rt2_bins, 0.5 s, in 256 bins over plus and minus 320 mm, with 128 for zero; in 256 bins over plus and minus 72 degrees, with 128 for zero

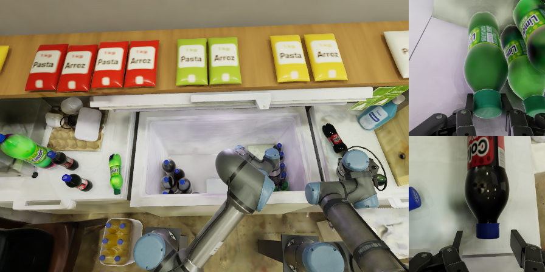R 330 -498 577, 2 -34 -94, -100 -5 -1, 55. L 318 -287 207, -50 -22 -84, 41 -91 0, 31. Camera 66 84 1634, 39 5 -92, 5 -100 -3

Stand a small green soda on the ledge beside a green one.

0 128 125 121 128 128 128 198 126 123 124 128 127 128 120
